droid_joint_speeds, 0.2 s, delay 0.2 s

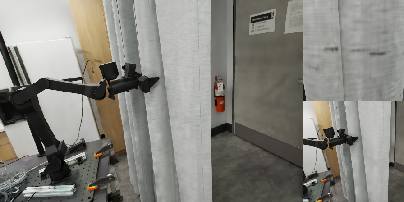R joints 7 84 60 26 -6 6, 475 74 354, 98 22 5, 22 -97 -10, 83. Camera 337 -619 470, 16 94 -31, 96 -21 -16

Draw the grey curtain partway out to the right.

[0.01, -0.14, -0.15, 0.01, 0.01, 0.00, 0.02]
